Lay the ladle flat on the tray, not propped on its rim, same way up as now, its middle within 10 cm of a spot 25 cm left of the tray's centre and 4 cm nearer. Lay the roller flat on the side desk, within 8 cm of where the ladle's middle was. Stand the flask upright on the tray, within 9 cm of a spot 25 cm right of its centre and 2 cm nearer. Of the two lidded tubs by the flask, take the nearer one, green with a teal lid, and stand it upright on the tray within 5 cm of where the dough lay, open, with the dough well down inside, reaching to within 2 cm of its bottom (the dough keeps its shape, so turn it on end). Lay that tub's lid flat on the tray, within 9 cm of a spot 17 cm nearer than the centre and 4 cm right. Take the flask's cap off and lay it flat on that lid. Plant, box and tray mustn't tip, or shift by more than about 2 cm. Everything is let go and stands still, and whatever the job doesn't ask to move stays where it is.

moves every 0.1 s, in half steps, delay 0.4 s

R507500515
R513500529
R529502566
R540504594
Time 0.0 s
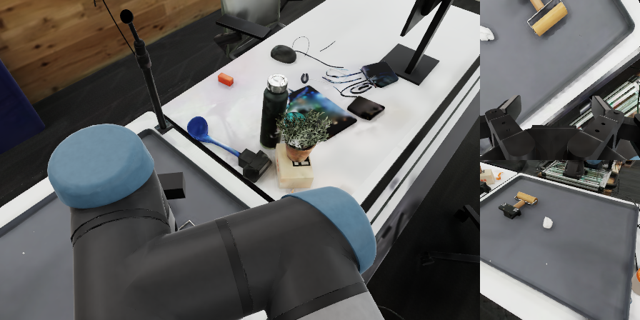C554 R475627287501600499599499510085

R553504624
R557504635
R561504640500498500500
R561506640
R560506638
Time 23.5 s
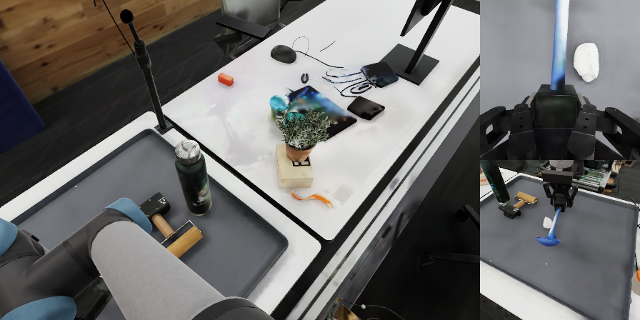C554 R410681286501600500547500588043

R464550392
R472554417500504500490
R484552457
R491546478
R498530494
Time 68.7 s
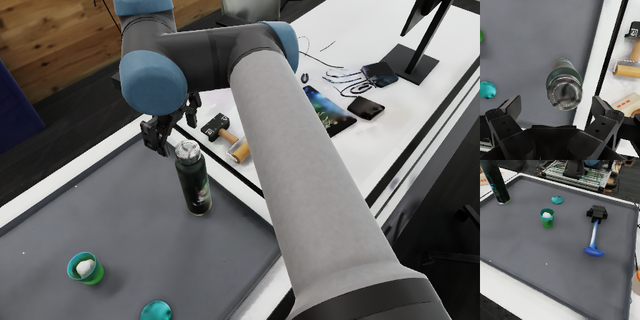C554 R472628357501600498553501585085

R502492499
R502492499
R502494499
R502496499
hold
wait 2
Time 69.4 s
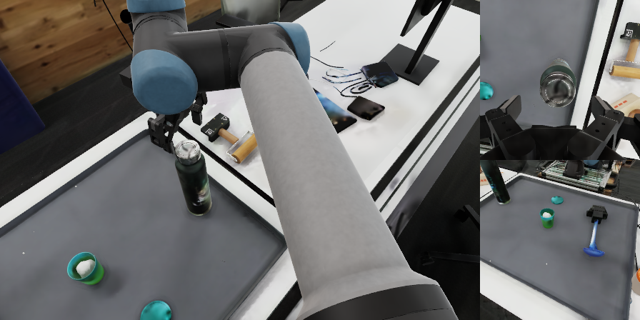C554 R474627358499600500554500584085

hold
R502510499
R502522499
R503540501
R501550502
R501552502
R500548500
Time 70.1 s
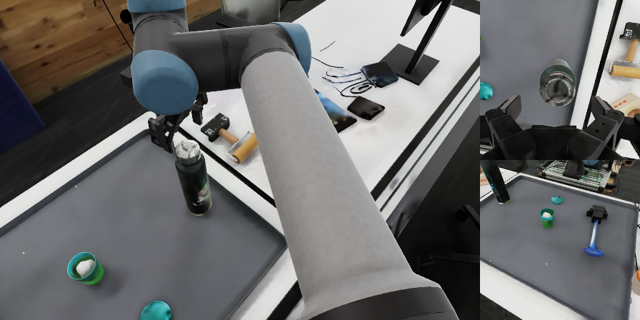C554 R474628358499600500554500584085

R500536500
R500528500
R500516500
R500512500
R500510500
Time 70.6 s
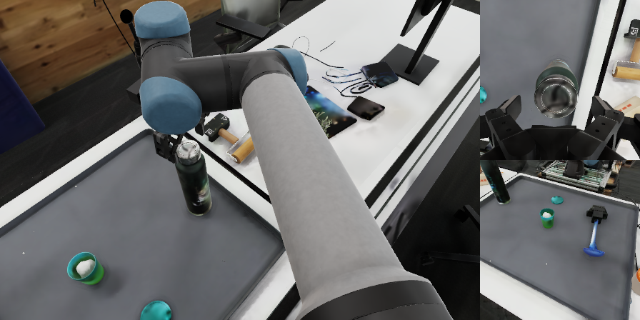C554 R474638358499600501554500584085

R500510500
R500506500497500499460
R500504500499500498460
R498502501500500500460
R498500501500500500460
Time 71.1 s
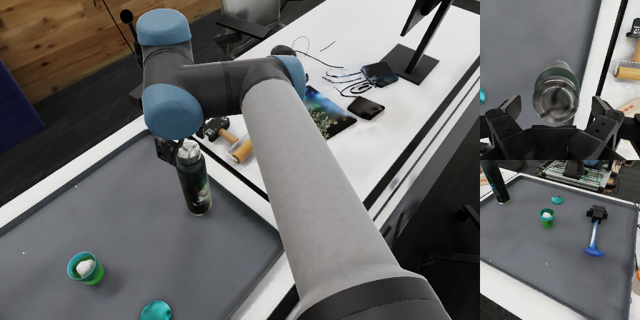C554 R474639358499600500554500584085

R498498501500500500460
R500498500500500500460
R498498501500500500460
hold
R500502500500498500490
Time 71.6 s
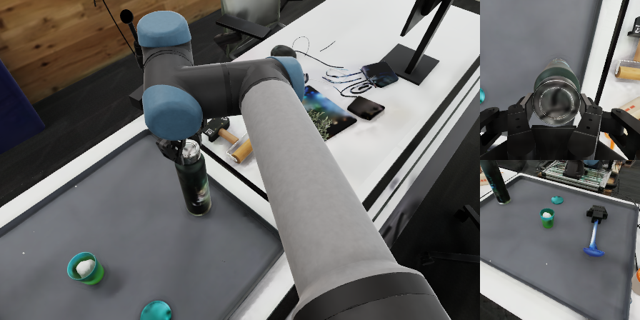C554 R474640358500600500554500584053

R500506500500496500490
R500504500500480500490
R500504500500466500490
R500504500500444500490
R500504500500432500490
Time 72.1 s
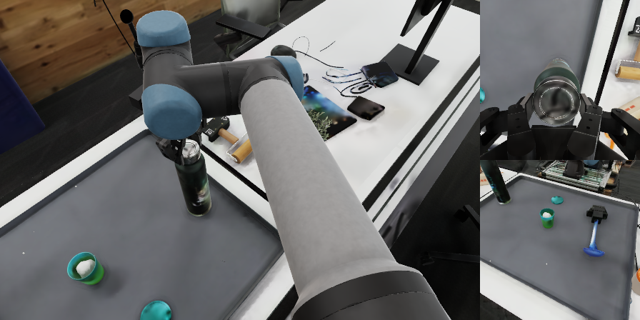C554 R474640358500600500553500585053

R501504497500422500490
R501504497498420501490
R501504497498420501490
R501504497497420499490
R502504499500420500490
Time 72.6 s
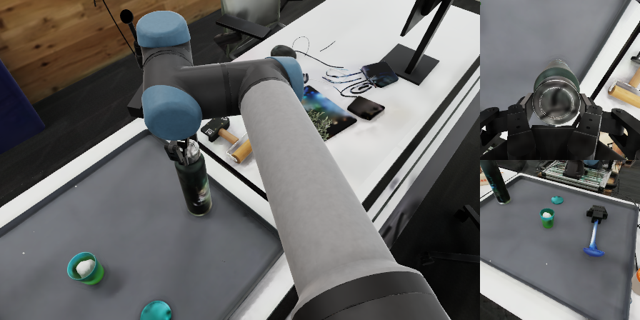C554 R474640359500600500519500598053

R502504499500418500490
R500504500500420500490
R501504497499422498490
R501504497497432499490
R501504497498440501490
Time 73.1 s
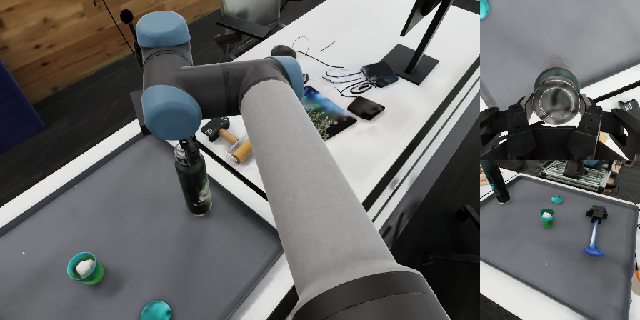C554 R474640358500600500456500590053

R499502498498458501490
R499500498500470500490
R501494497499486498490
R502488499
R500474500
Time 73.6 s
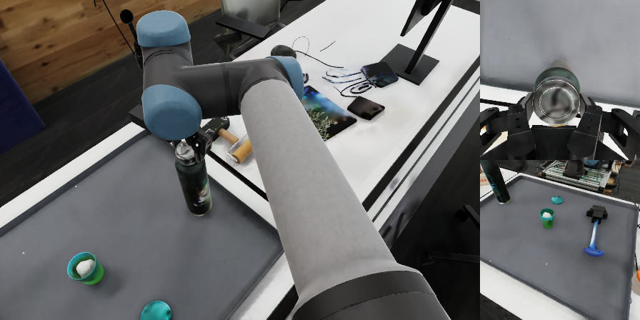C554 R474640358500600500413500550053

R500462500
R499456498
R499458498
R500472500
R500486500
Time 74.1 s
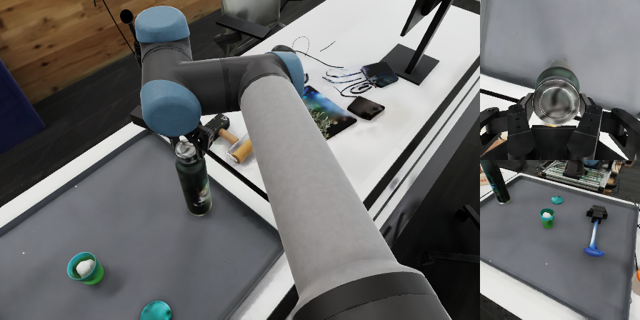C554 R474638358500600500410501544053

R500494500
R500494500
R500494500
R500496500
hold
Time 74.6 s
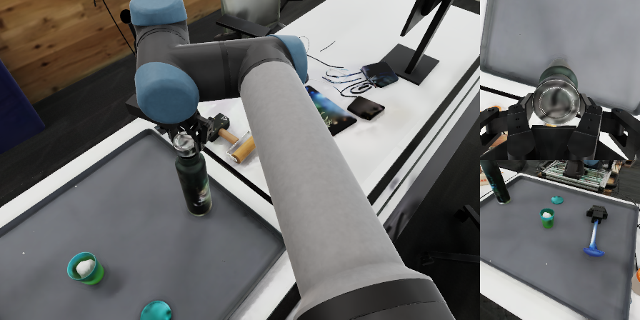C554 R474632358500600499410501544053

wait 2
R497490490
R495482483
R486478450
R479480425
R471506394
R468532384
R466568379
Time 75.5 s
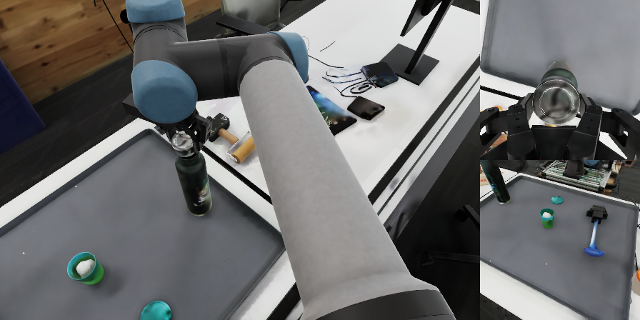C554 R473630356500600500410500544053

R466584385
R468598391
R471600394
R472606396
R472608398
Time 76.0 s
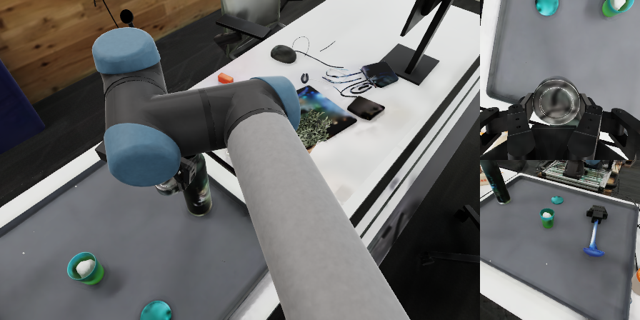C554 R467635332500600500410500544053

R472612398
R473612400
R475616405
R476618409
R480616422
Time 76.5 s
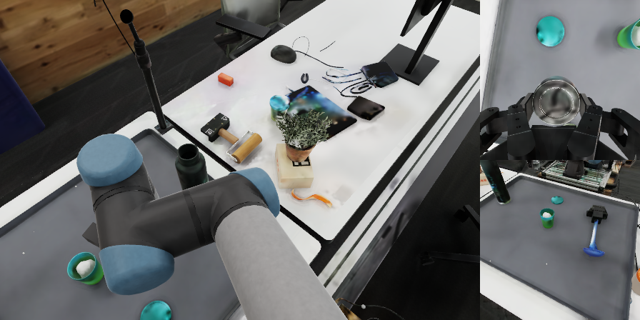C554 R460658309500600500410500544053

R483612432
R491592457
R497574470
R500552487
R501542489
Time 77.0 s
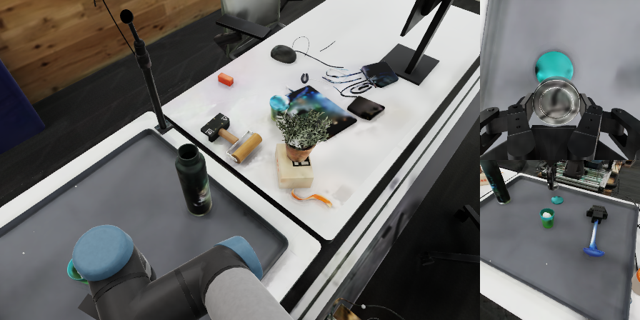C554 R454686288500600501410500544053

R503530495
R504522492
R503514495
R503510495
R503506495
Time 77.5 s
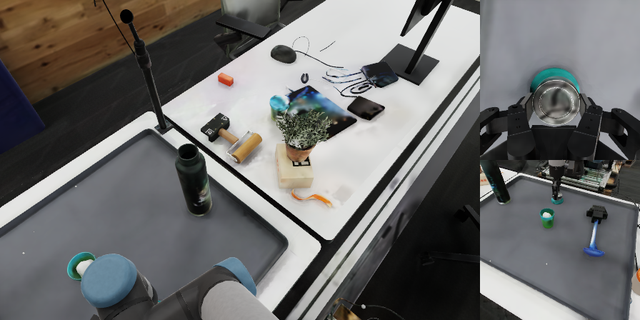C554 R453697285500600501410500544053

R503506495
R503506495
R503506497
R501504497
hold
R501500497498502501522
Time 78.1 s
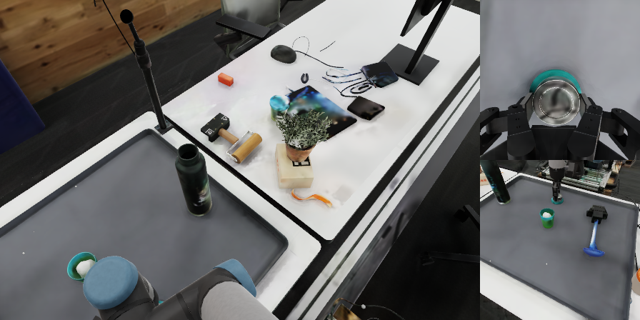C554 R453698284500600500410500544053

R502500499500500500522
R500498500500500500522
R500500500500500500516
R500490500
R501482502
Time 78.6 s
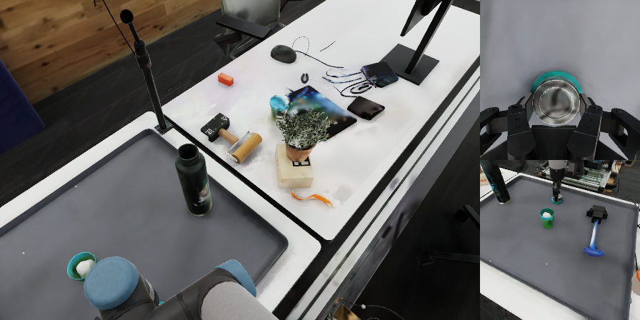C554 R453699284500600499411500545059

R499458503
R499442503
R499420503
R499412503
R497412505
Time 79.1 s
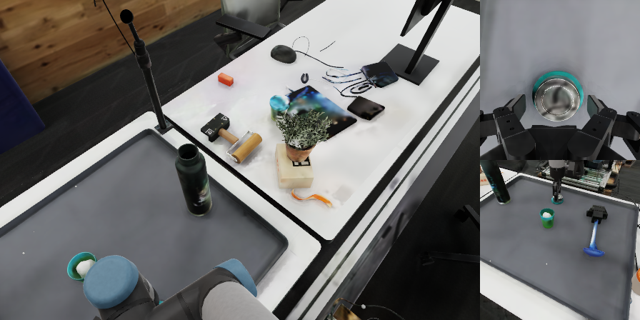C554 R454696284501600499411501545075

R497420505
R497444505
R499460503
R499480503
R499488503
